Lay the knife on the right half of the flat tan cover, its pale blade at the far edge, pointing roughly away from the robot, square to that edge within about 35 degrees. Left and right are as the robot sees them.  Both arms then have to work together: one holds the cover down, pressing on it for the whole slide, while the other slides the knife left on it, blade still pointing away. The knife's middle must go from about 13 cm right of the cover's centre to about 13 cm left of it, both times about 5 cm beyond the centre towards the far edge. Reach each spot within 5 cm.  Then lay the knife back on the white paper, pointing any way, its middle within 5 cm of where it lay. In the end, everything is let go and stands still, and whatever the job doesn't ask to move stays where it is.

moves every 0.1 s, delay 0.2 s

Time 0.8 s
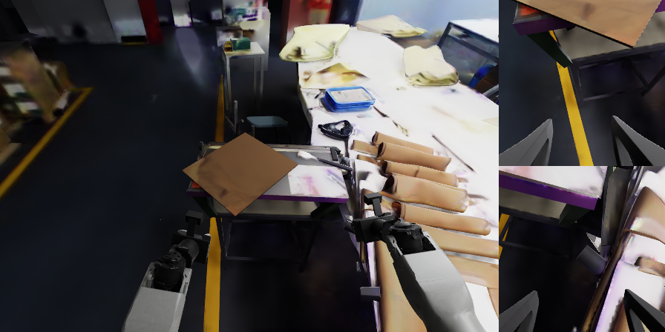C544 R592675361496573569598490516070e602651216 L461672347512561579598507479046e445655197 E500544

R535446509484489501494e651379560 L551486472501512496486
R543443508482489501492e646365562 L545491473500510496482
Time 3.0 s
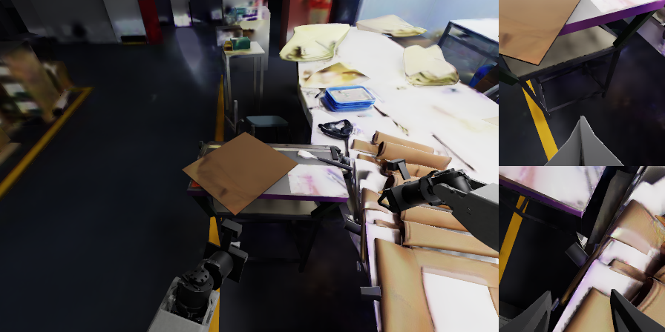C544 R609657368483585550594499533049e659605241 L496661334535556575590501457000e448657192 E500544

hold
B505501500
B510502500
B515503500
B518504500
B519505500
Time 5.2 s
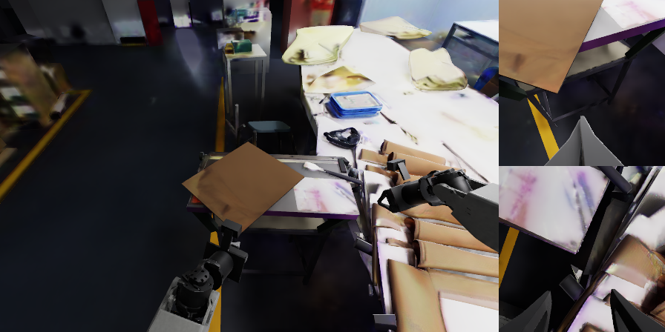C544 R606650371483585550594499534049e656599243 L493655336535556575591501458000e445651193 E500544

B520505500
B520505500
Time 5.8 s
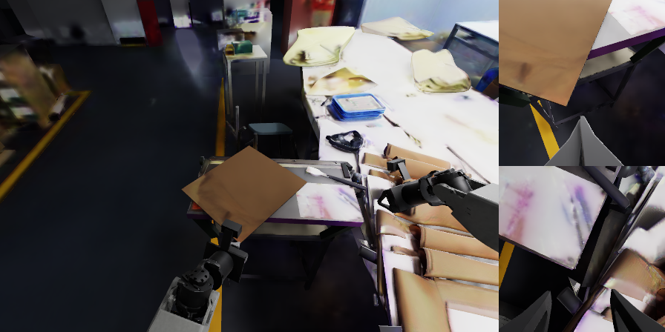C543 R602649373483585550594499533049e652598246 L489654339535556575590501457000e441650197 E500544

B520505500
B520505500
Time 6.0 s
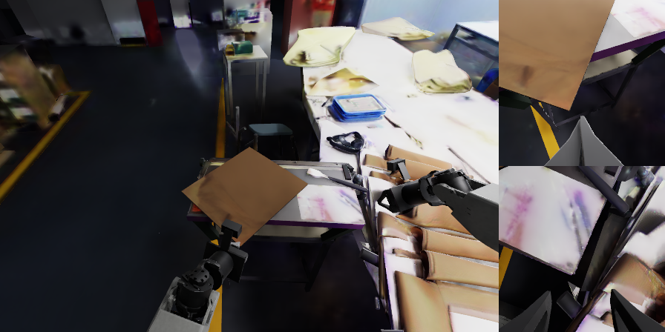C544 R605651369483585550594499533049e656600242 L493656335535556575591501458000e445652193 E500544

B520505500
B520505500
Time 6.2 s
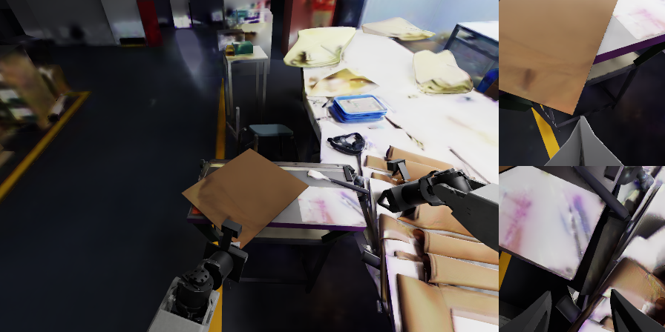C544 R604650371483585550594499533049e654599244 L491655337535556575590501457000e443651195 E500544

B520505500
B520505500
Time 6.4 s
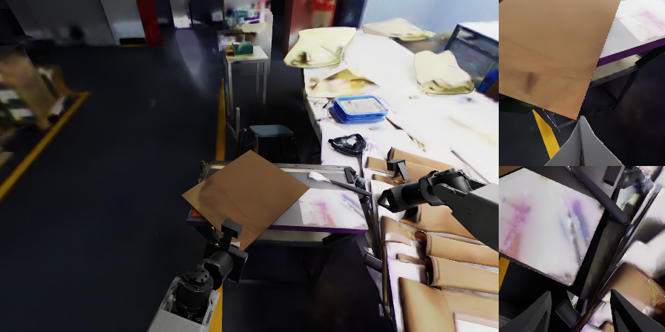C544 R605651371483585550594499533049e656600244 L492656337535556575591501458000e445651194 E500544

B520505500
B520505500
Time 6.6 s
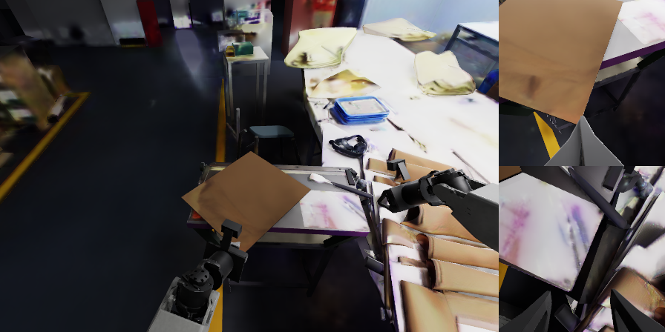C544 R606653370483585549594499534049e656601243 L493658335534556576591501458000e446653192 E500544

B520505500
B519505500
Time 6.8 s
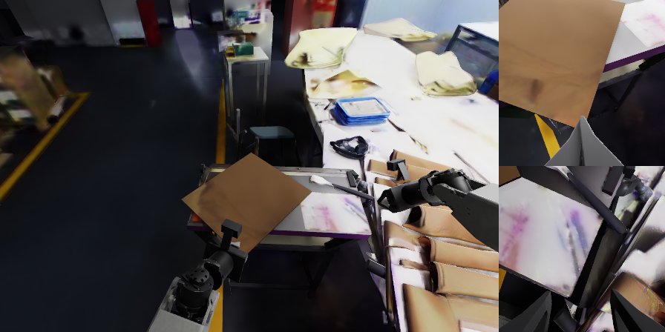C544 R607654367483585550595499533049e657602240 L494659334535556575590501457000e445654192 E500544

B519505500
B519505500
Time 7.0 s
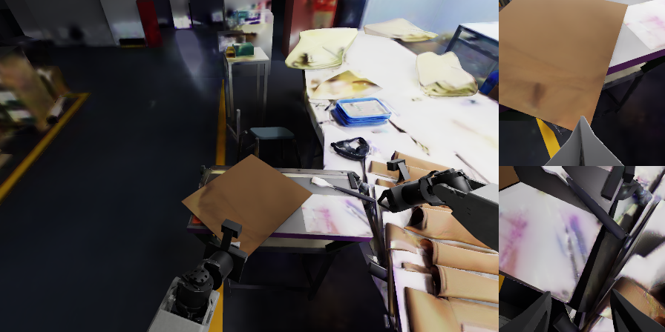C544 R610653374483585549594499534049e661601247 L497657339534556576591501458000e450653196 E500544

B520505500
B520505500
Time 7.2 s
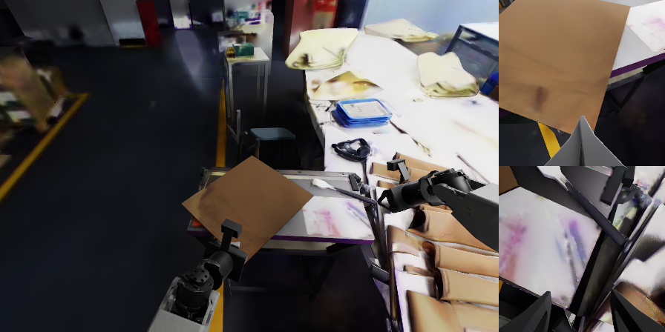C544 R605653370483585550594499533049e655602242 L492658335535556575590501457000e443653193 E500544

B520505500
B520505500
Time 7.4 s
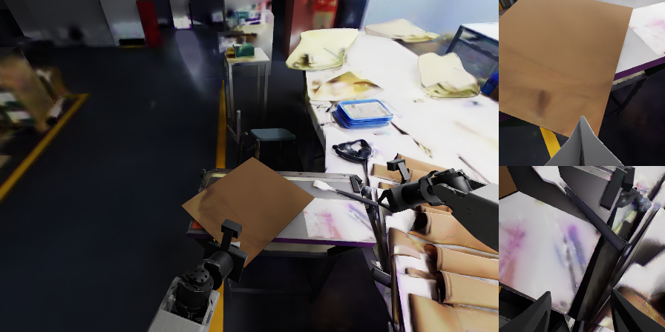C543 R606649371483585550594499533049e656598244 L493654337535556575590501457000e445650195 E500544

B520505500
B520505500
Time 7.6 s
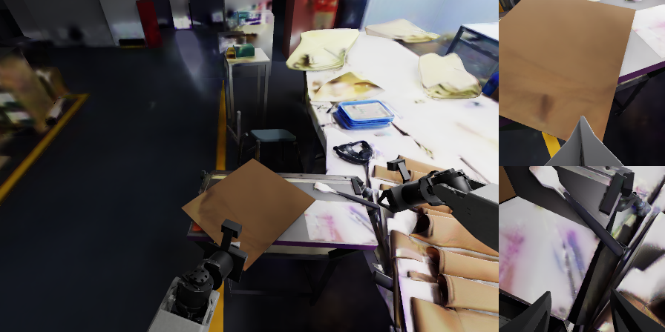C543 R606648372483585550594499533049e656597245 L493653338535556575590501457000e445649196 E500544

B520505500
L500502500 B520505500
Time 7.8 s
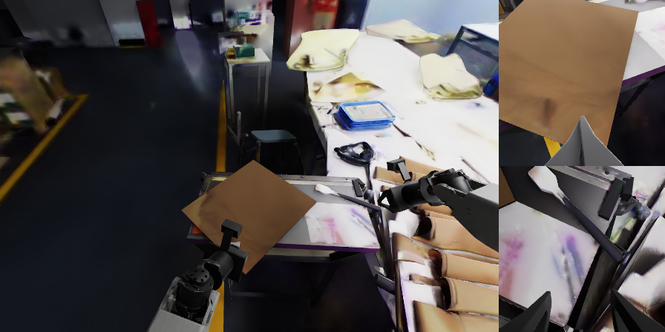C544 R604652369483585550594499533049e654600242 L491656335535556575591501458000e443652193 E500544

B520505500
B520505500
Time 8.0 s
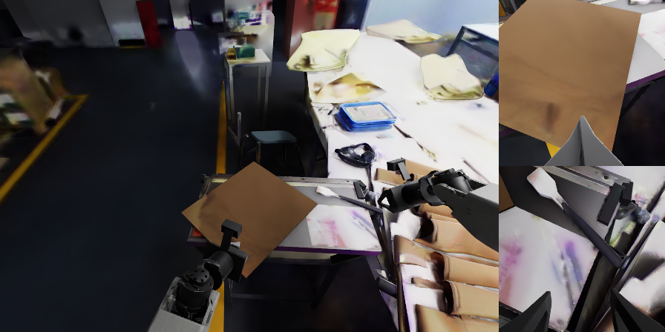C544 R605652370483585550594499533049e655601242 L492657336535556575590501457000e444653193 E500544

B519505500
B519505500
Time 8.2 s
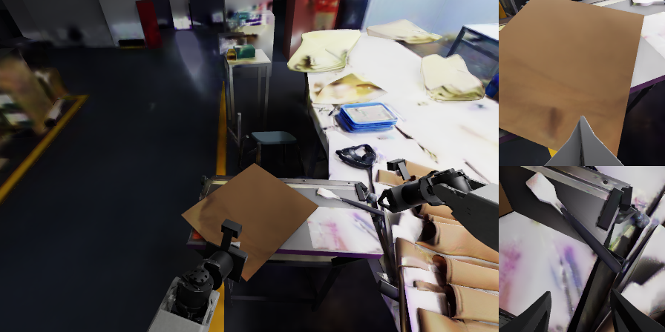C544 R606648372482585549594499535049e658596245 L494652335534556576591501459000e448648192 E500544

B514504500
B510503500
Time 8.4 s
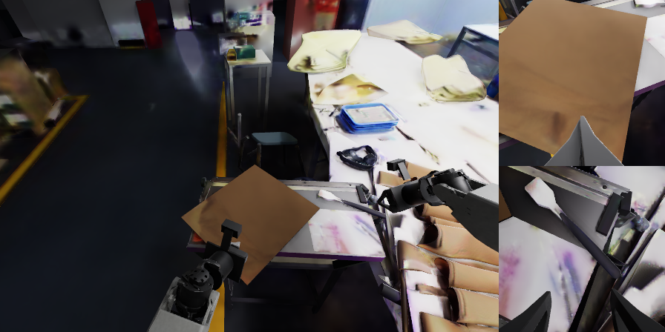C544 R605652369483585549594499534049e655601242 L492657334535556576591501458000e444653192 E500544

B506502500
hold
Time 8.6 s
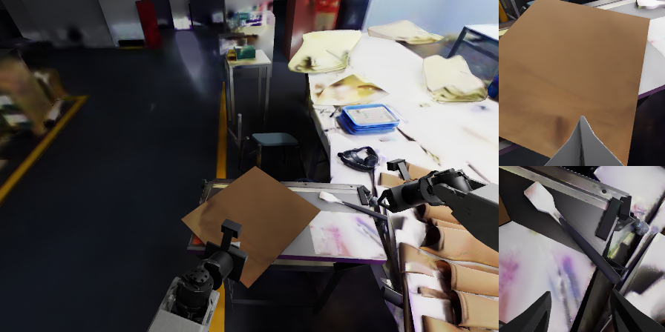C544 R605652369483585549594499534049e655601242 L492657334535556576591501458000e444653192 E500544

hold
hold
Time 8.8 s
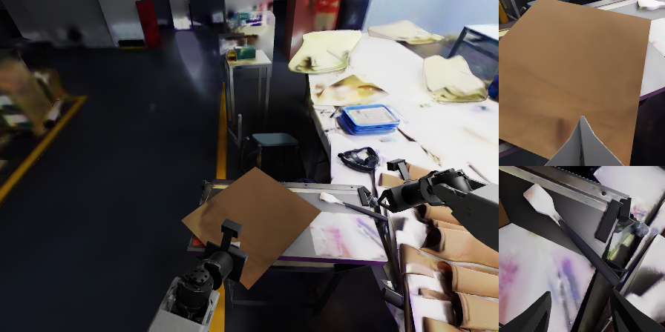C544 R608655374483585549594499534049e659604247 L495660338534556576591501458000e448656196 E500544

hold
R499510504499493499500 L505507505
R498518508499486498500 L510512509
R503518514499484497500 L516518513498500500500
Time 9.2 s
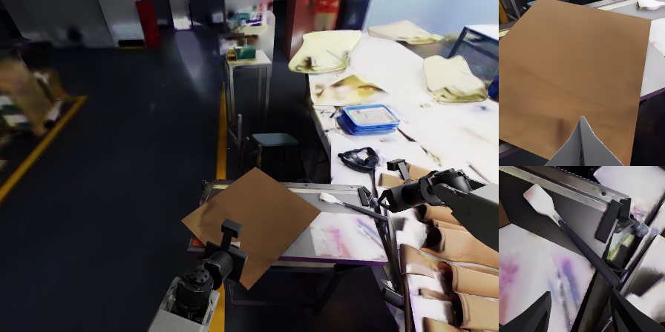C544 R607656373481586548593500536049e659604247 L495660338534556576591501458000e448656196 E500544

R505511519500485498500e500482524 L519518518
R504508522501485498500e498483526 L522519522499500501500
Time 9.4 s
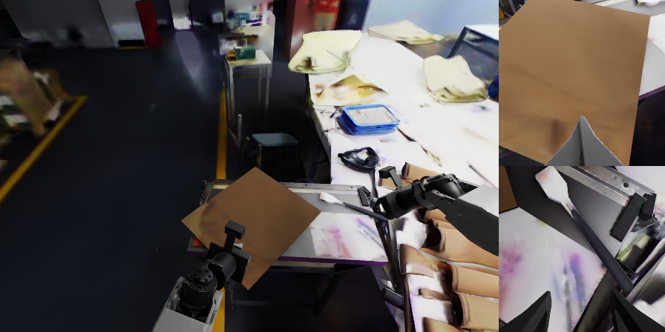C544 R605663372477587542588500548049e659602250 L498664339535557575590500457000e449656197 E500544

R503510521500482498500e494487528 L524522523
R501514520499480498500e490492529 L523522523
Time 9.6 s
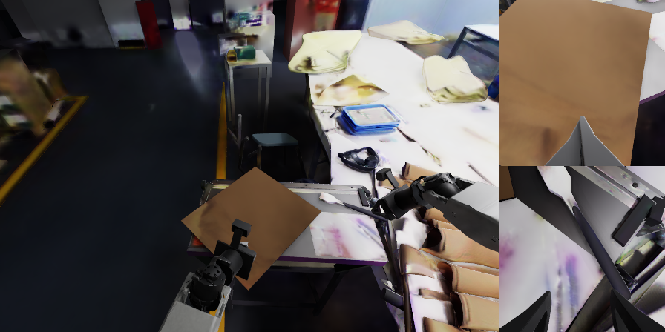C544 R606666375474588539583500556049e658600254 L502667343535558574590500457000e452657201 E500544

R502515521500481497500 L521521522499499500500
R497513521500483498500 L519518518
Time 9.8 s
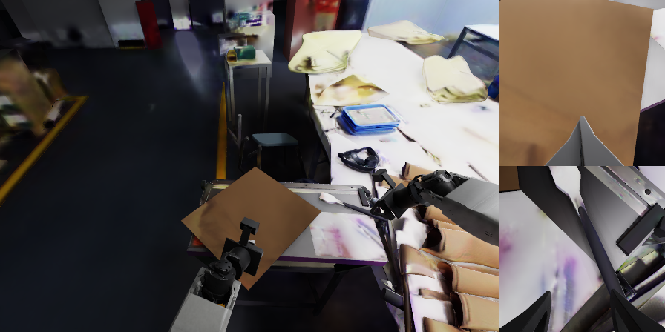C544 R606670376470589534575500566049e658597258 L506672347535558573590501457000e455658205 E500544

R495514518500484499500 L517514516
R495514517500484499500 L513510513500499500500
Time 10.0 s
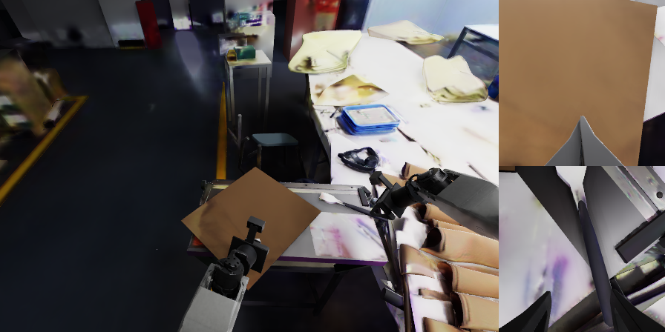C544 R607674379467590528565500576049e655597263 L510677350534559573590500457000e458658208 E500544

R497515514499485498500 L510509510
R497508511500492499500 L506505506
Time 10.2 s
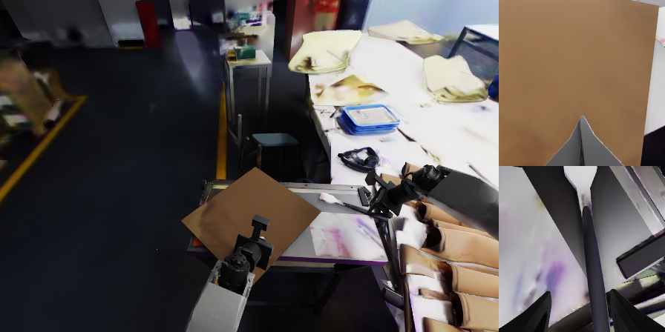C544 R606677382465591524555500583049e652597268 L513679353534560573590500457000e461658211 E500544

R496499508 L503502503
R497497504
